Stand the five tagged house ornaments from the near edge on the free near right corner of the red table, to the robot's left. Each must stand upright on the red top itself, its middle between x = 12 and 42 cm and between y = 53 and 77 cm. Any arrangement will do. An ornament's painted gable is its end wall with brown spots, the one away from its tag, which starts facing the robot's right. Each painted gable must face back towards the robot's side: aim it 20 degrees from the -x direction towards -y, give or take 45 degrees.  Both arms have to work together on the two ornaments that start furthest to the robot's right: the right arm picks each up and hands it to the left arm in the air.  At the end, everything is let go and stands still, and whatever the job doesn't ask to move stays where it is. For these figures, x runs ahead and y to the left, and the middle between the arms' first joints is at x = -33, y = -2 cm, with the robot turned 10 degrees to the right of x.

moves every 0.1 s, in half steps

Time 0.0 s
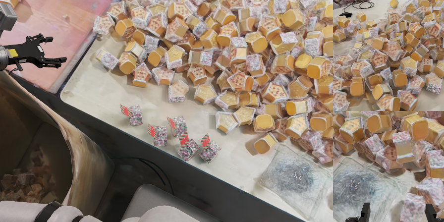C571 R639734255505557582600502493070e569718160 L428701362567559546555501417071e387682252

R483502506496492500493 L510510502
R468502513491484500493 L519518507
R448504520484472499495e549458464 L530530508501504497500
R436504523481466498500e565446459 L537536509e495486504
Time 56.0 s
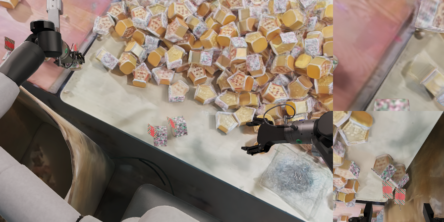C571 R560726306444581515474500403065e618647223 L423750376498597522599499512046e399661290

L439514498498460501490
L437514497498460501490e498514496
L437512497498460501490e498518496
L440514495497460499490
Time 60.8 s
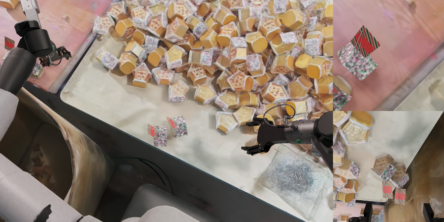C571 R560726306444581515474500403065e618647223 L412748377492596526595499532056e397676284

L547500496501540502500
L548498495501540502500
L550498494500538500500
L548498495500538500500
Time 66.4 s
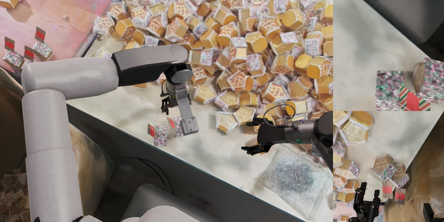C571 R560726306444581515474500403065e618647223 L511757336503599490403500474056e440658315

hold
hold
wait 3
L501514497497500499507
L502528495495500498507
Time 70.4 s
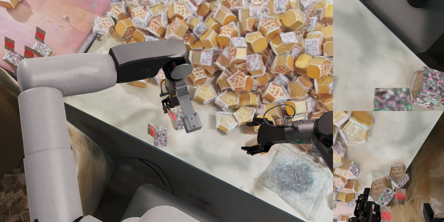C571 R560726306444581515474500403065e618647223 L512753334505599485405500468044e440653315

L477452526502460499490
L478466524499460498490
L478478524497460499490
L476480524499462498490e476482491
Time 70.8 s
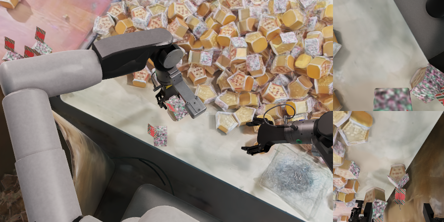C571 R560726306444581515474500403065e618647223 L507745339510599487420500439044e432651313

L476482524499462498490e475482490
L474484525500460500490
L476486524500460500490
L478484524499462498490
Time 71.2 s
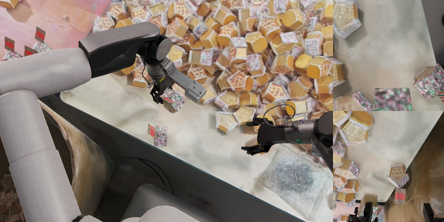C571 R560726306444581515474500403065e618647223 L502743343513599489438500422044e428649311

L479484525499462498490
L477484526501460497490
L474486525501460497490
L469488523499460498490
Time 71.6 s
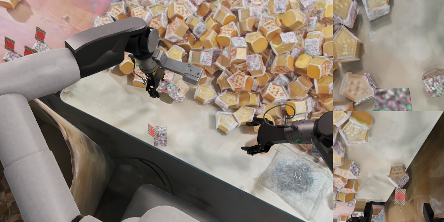C571 R560726306444581515474500403065e618647223 L497740349517598494466500406044e422649308

L465492525499460498490
L465494525501462497490
L460498523501462497490
L457502522499460498490
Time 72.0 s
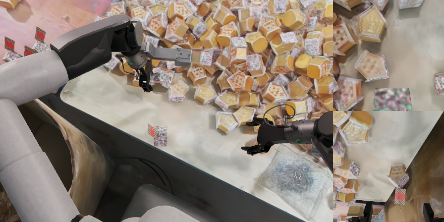C571 R560726306444581515474500403065e618647223 L489739354519598499493501400044e416650305

L453504522499460498490
L451504523499460498490
L447508523499460498490
L445510524499460498490
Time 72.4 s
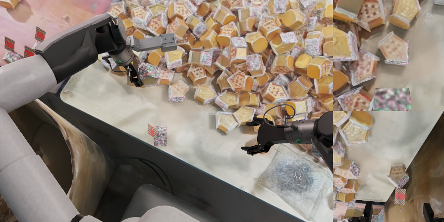C571 R560726306444581515474500403065e618647223 L481740358520598504518500402044e411652302

L443510524499460498490
L443510524500460500490
L443510524500460500490
L444510522500460500490
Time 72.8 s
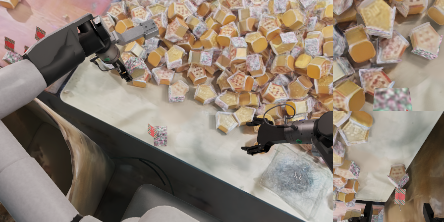C571 R560726306444581515474500403065e618647223 L469742364518598510548500412044e406655298

L442512523500460500490
L442512523499460498490
L441512525502460499490
L441510525502460499490
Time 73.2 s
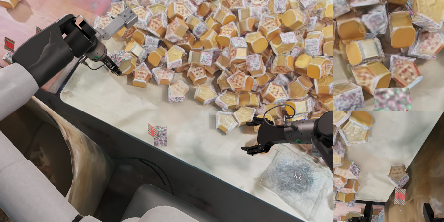C571 R560726306444581515474500403065e618647223 L458744369515598516571500430044e403658295

L444510522500460500490
L444512522500460500490
L449512519500462500490
L449512519500460500490
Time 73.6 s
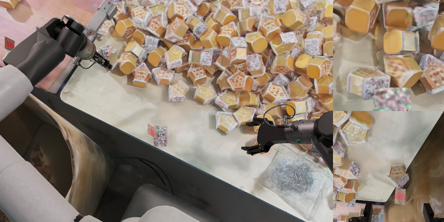C571 R560726306444581515474500403065e618647223 L448746373511597520588500453044e402659294

L453510518500460500490
L455512517498460501490
L460512514498462501490
L465512514501462502490
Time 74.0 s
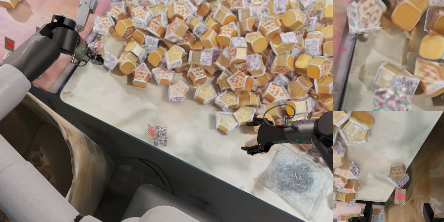C571 R560726306444581515474500403065e618647223 L440748376505598521598499480044e402660294

L468514511501462502490
L471516509498462501490
L473516508498460501490
L473514508498460501490
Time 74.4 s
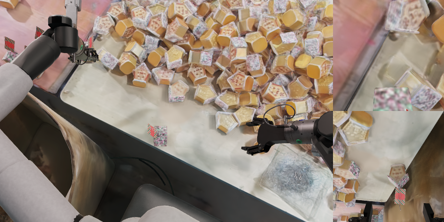C571 R560726306444581515474500403065e618647223 L434750378499598521600500508044e404661296

L473514508498462501490
L473514508498462501490
L475514507498462501490e506550499
L477516507499460498490
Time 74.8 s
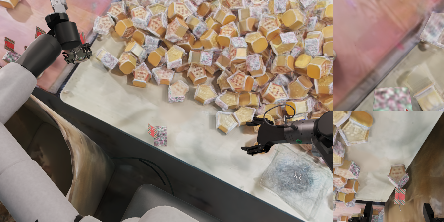C571 R560726306444581515474500403065e618647223 L429752381492598520594501535044e406666297

L479522503498460496490
L477524502496460497490
L478522504499460498490
L477522507499460498490
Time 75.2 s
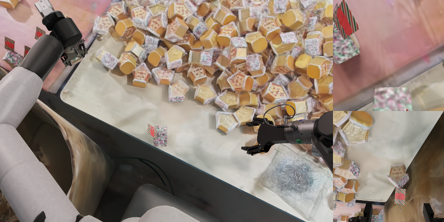C571 R560726306444581515474500403065e618647223 L424755382488598516580500560044e409675297

L475524507499462498490
L476526509499460498490
L472530511497460499490
L474532510499466498490e543538515
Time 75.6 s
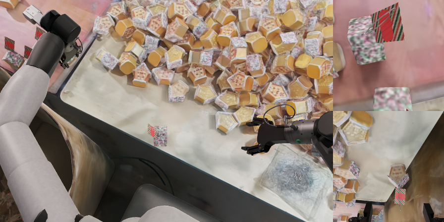C571 R560726306444581515474500403065e618647223 L418760384484598512561500580044e415679300

L480524509500476500490e535536508
L490526502498482496490
L491524504499484498490
L490518507502486499490
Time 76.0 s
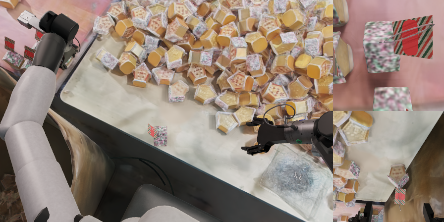C571 R560726306444581515474500403065e618647223 L415765385483598509551501586044e420684302

L494512507502490499490
L494510505500492500490e523514507
L494510505500492500490e525516506
L503514501500492496490
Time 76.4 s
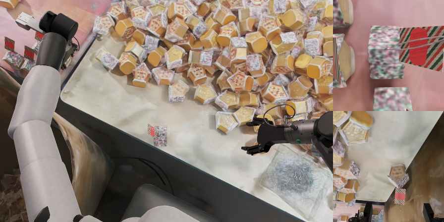C571 R560726306444581515474500403065e618647223 L413767386482598509545500589044e424686303

L498512501499494498490
L493510503499494498490
L497506504
hold
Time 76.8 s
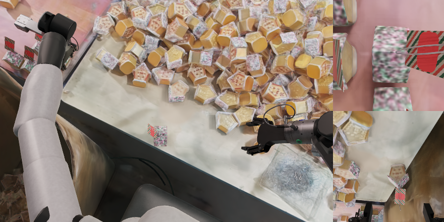C571 R560726306444581515474500403065e618647223 L412769386483598508542500591044e427685305

hold
hold
L502500499500500500514
L502500499500500500514
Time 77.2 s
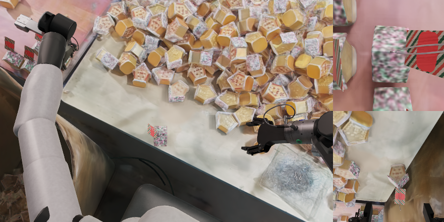C571 R560726306444581515474500403065e618647223 L412769386483598508542500591049e427685305

L500500500500500500512
hold
hold
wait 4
L506472499501506502500
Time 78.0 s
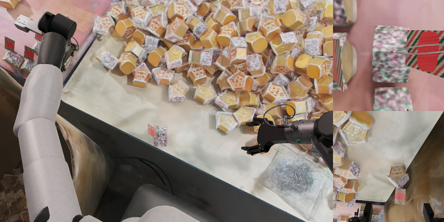C571 R560726306444581515474500403065e618647223 L412769386483598508541500591056e427685305

L510444498502512504500
L511428495504522505500
L514424491504530505500
L517444490503538505500
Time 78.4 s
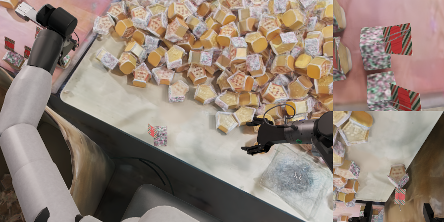C571 R560726306444581515474500403065e618647223 L417754385483598513557499582056e416683299

L515466491503540505500
L521486488502540504500
L521490488502538504500
L520494486502538504500
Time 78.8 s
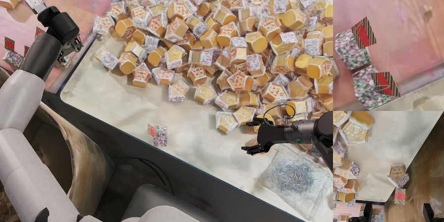C571 R560726306444581515474500403065e618647223 L421750384485597519578499563056e409680295

L521496488501540502500
L519498489501540502500
L519498489502538504500
L518498487502538504500
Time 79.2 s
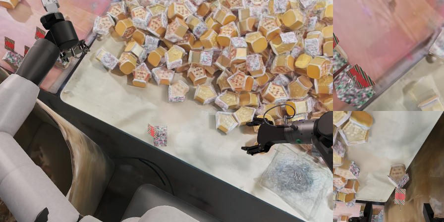C571 R560726306444581515474500403065e618647223 L427749382491597524593499538056e405678292

L521498488501538502500
L519498489501538502500
L519498489501538502500
L518498487503538501500
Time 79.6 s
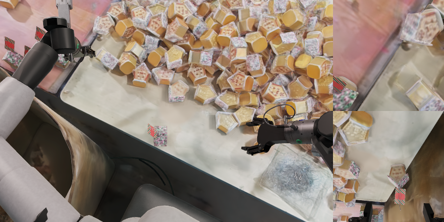C571 R560726306444581515474500403065e618647223 L432748380498596528599499511056e402675290

L521496488503538501500
L518498487501540502500
L521498488500540500500
L520498486500538500500
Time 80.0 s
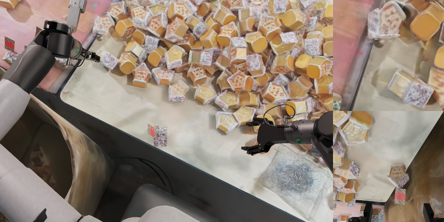C571 R560726306444581515474500403065e618647223 L436748379505596529599500485056e400673288

L523496487502536499500
L522496485502538499500
L523498483500538500500
L524500480498538501500
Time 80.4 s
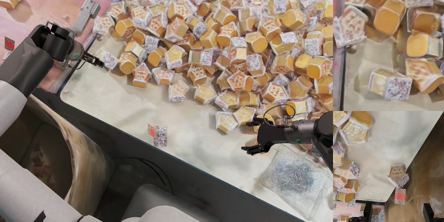C571 R560726306444581515474500403065e618647223 L442747375514595527589500455056e398671287

L526498481498538501500
L526498481499538503500
L528496480500538500500
L531498477500538500500
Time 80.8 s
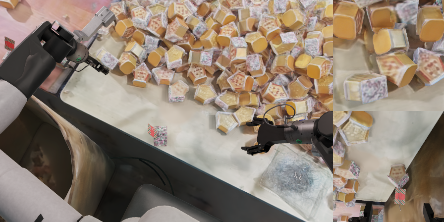C571 R560726306444581515474500403065e618647223 L448747371520596521573500432056e398668287

L528498476499538503500
L532500474499538503500
L534498473498538501500
L533500471496538502500
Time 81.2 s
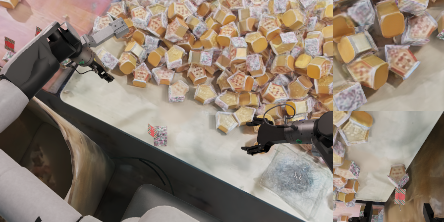C571 R560726306444581515474500403065e618647223 L454747366523596514552500414056e398667288

L534500473499538503500
L538500473499540503500
L537500471499540503500
L536500472499540503500
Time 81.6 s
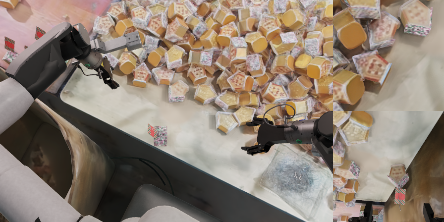C571 R560726306444581515474500403065e618647223 L460747360524597507525500403056e400667290

L535502470499540503500
L536502472499538503500
L536500472499538503500
L536500472499540503500
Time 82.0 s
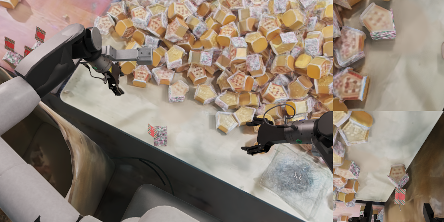C571 R560726306444581515474500403065e618647223 L467747355522598500498500400056e402668292

L535500470501540502500
L535502470501540502500
L535502470499540503500
L536504472499538503500
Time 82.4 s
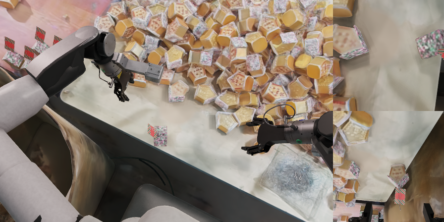C571 R560726306444581515474500403065e618647223 L474748349519598494470500405056e404669295

L534504473501538502500
L533506471500540500500
L531506472500540500500
L529508473501540502500e520490519
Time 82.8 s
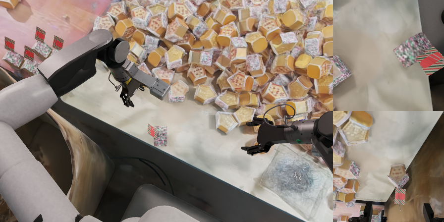C571 R560726306444581515474500403065e618647223 L480749343516598489444500417056e408670298

L529508473501540502500e521486521
L528508476501540502500
L528508476500540500500
L528512474500540500500
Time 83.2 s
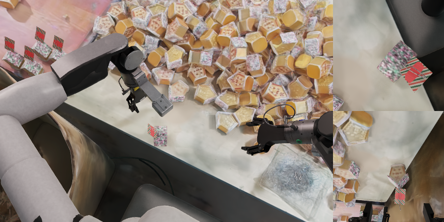C571 R560726306444581515474500403065e618647223 L485751338512598485423500437056e412669301

L526512475500538500500
L526512475500538500500e527488520
L527512477500540500500e531484523
L525512477501540502500
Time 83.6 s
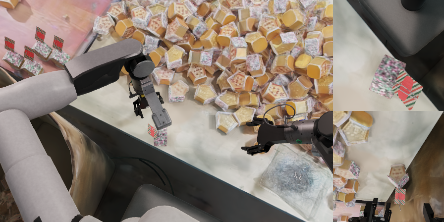C571 R560726306444581515474500403065e618647223 L491753333508598483408500461056e417668305

L527512478501538502500
L525512477500536500500
L520510482500530500500e528484518
L515508484500524500500e526476517
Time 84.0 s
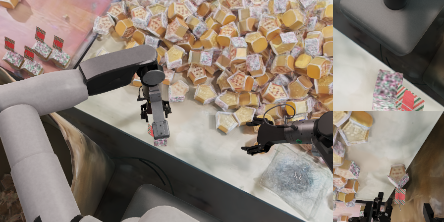C571 R560726306444581515474500403065e618647223 L495755329504598481402501481056e422668308

L506502495501514502500
L507502497501510502500
L508504494500512500500
L507504492500514500500e518476511
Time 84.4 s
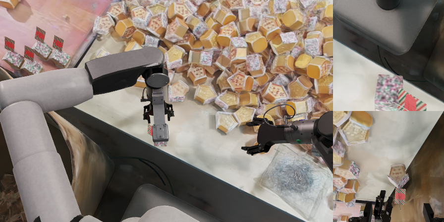C571 R560726306444581515474500403065e618647223 L497756327502598481400500492056e425665310

L506504493500512500500e521470512
L505502497501514502500
L506502495500514500500
L505502497500508500500
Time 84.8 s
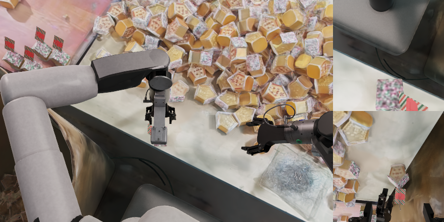C571 R560726306444581515474500403065e618647223 L498757326500598481400500501056e428662311

L502502499e511480506
Le509480505
L497500504
hold
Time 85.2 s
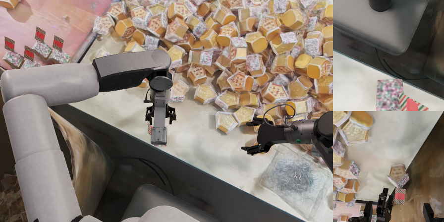C571 R560726306444581515474500403065e618647223 L499757325500598481400500502056e429659312

hold
hold
hold
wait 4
L500512496498500501507
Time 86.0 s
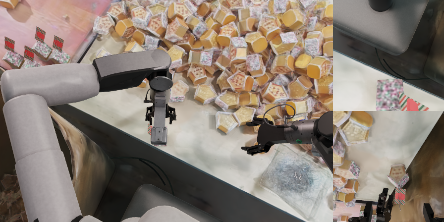C571 R560726306444581515474500403065e618647223 L499757325500598481400500501057e430660312

L500528491496500500507
L498542486494500501505
L497544484492500502500e521506508
L498538486492500502500e523500507
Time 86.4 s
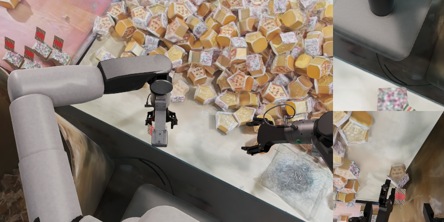C571 R560726306444581515474500403065e618647223 L499764323500597476400500501062e432662313

L496522495
L498516496
L499518494497502499500
L498520492
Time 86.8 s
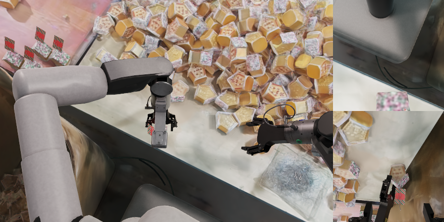C571 R560726306444581515474500403065e618647223 L499768322500597475400501502062e435662313

L497518493e513498505
L498516492496500502500e515494504
L496512497
L499510498
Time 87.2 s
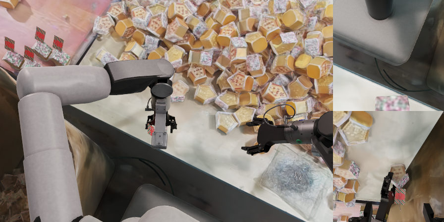C571 R560726306444581515474500403065e618647223 L499770321499596474400500502062e437662314

L498512496
L498510496
L498506496
L499504498
